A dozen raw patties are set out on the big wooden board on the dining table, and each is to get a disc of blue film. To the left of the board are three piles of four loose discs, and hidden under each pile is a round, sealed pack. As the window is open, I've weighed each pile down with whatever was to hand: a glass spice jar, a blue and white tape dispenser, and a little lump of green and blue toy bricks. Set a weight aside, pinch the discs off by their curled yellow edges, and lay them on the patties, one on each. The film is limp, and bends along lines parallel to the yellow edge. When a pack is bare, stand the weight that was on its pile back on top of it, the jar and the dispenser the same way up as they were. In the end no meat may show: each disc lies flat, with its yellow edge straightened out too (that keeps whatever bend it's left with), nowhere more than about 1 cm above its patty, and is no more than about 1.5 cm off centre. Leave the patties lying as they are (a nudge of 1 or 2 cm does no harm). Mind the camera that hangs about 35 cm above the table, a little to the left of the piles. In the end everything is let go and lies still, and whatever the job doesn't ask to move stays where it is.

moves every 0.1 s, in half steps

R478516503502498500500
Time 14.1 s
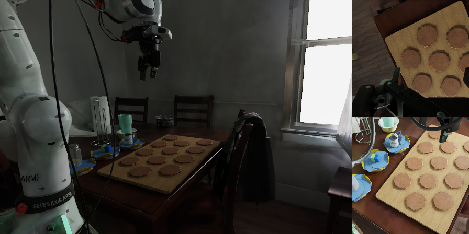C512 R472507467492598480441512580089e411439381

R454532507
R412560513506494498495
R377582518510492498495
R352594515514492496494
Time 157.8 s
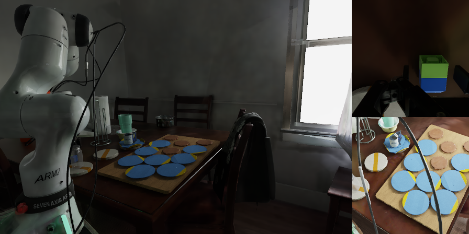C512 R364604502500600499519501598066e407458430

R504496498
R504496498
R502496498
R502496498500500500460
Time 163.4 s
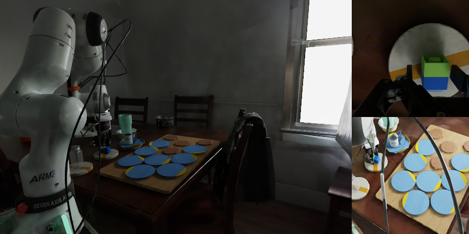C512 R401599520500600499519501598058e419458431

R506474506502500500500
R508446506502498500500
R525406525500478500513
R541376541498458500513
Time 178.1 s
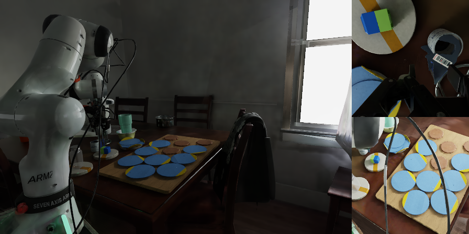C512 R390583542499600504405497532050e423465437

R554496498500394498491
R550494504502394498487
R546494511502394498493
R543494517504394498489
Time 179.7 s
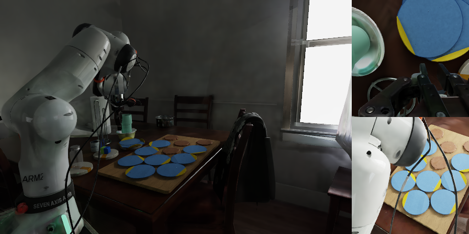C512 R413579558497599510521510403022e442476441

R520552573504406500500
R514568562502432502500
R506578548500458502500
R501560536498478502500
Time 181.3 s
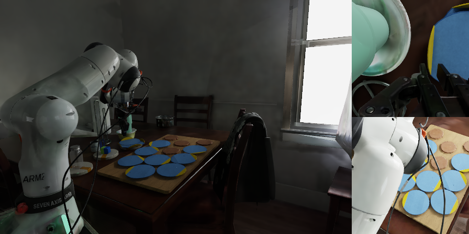C512 R415591567493599510555512417022e443491449

R500498496
R500498496
R502498496
R502498496
R500498496
R500498496
R500498496
R500498496
R500498496
R500498496
R500498496
R500498496
R498498496
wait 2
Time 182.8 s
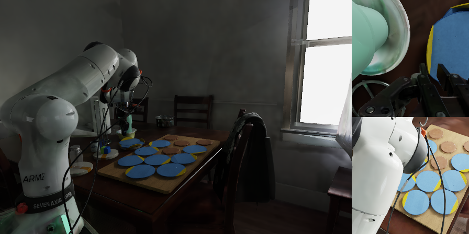C512 R415591567494599510555512418022e443490449

hold
hold
hold
R500506500
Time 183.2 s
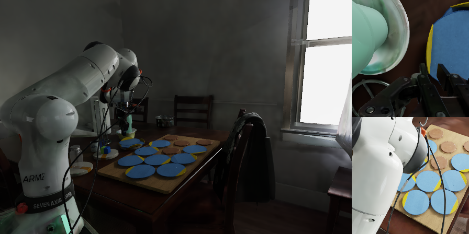C512 R415591567493599510555512417022e443490449

R498512500
R498518502
R496522502
R494518506
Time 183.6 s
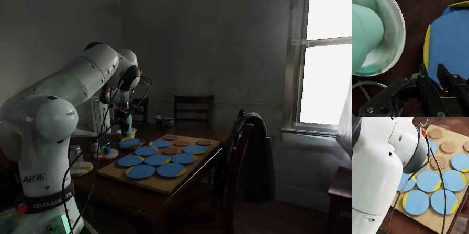C512 R415592565494599508555510417022e443490449

R492520510
R492522512
R490526514
R491530516
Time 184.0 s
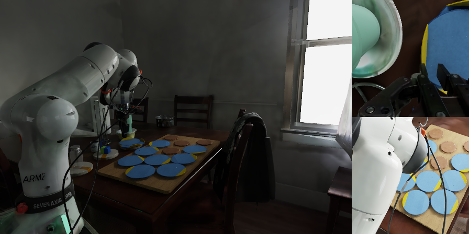C512 R415594565495600508556509417022e443491449

R489532518
R489532518504502504500
R489526518504502504500
R489520520504502504500
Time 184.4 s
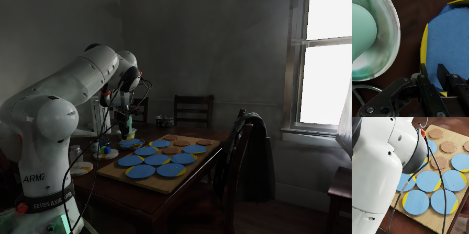C512 R415596564495600507556509417022e443492449

R491516520506502504500
R491514522506502504500
R491514520506502504500
R491514520
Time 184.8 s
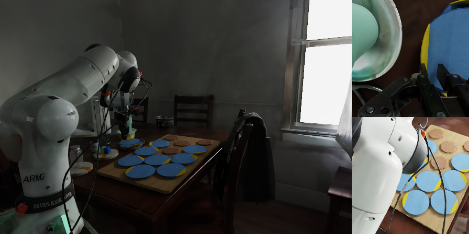C512 R415597565494599508555510417022e443492449

R493512516
R494510514
R498504512
R500500510
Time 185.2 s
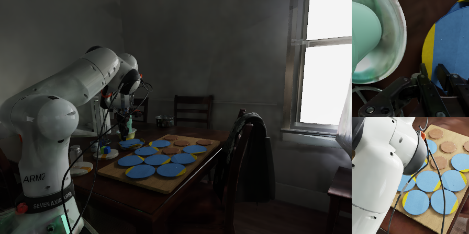C512 R414598567492599510555512417022e443494450

R502496506
R502496502
hold
hold
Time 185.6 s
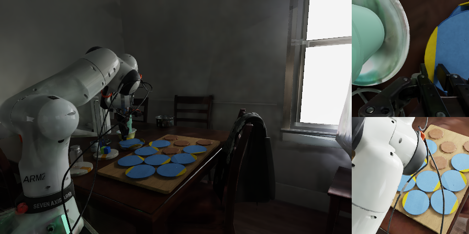C512 R414598568493599510555513417022e443494450

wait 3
R502500496
R502500496
R502500496
R502500496
R502500496
R502500496
R502500496
hold
hold
R498500498498500500478
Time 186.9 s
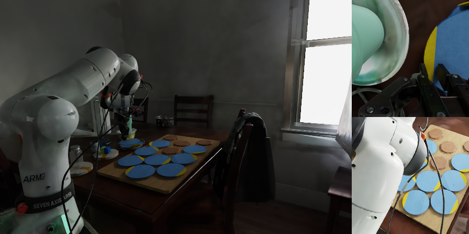C512 R414598567493599510554512417020e443494450

R498500498500500500478
R500500500500500500481
R500500500500500500492
hold
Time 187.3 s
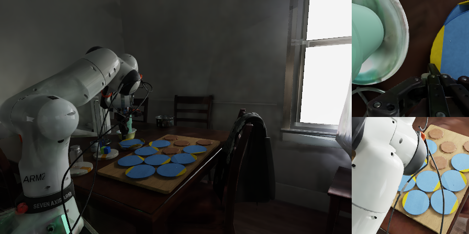C512 R414598567493599510555512417000e443494450

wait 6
R506472494
R510444488
R519396469
R528356451
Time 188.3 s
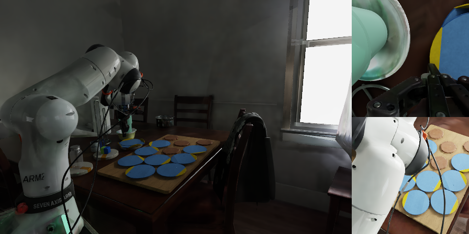C512 R415591567492599511554514417000e445491448

R544334425496508500500
R555330402492518502500
R570370384486546508500
R578412371480572513500
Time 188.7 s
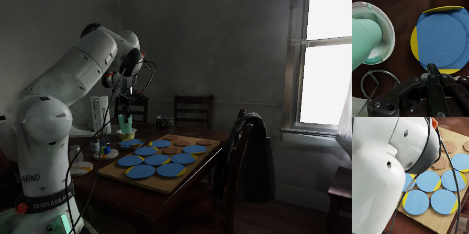C512 R423568558490599510542513410000e449476437

R580458373477590517500
R576486379473600519500
R570498388471602517500
R567500396471604517500
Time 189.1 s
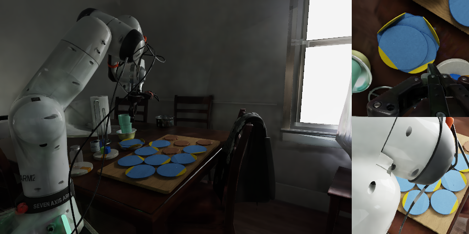C512 R436566543482598503494502400000e452466426

R567498400468604513500
R569492402466606511500
R571490404464604509500
R571488406464604507500
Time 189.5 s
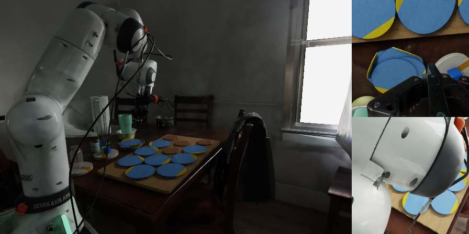C512 R446568530475597497445483418000e453462420

R571486406462604505500
R571488406460604505500
R580494425464588503500
R590502445470574503500
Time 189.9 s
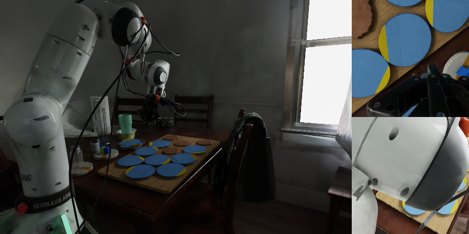C512 R459569518470595491415469458000e453459416

R583512475480548507500
R572516500488528510500
R571522524493514516500
R575528540495508522500
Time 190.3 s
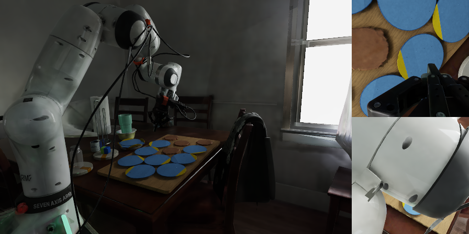C512 R471572514466593489411464474000e458463417

R588536547495504524500
R596542551497500526500
R598550551497498524500
R596554551497498522500
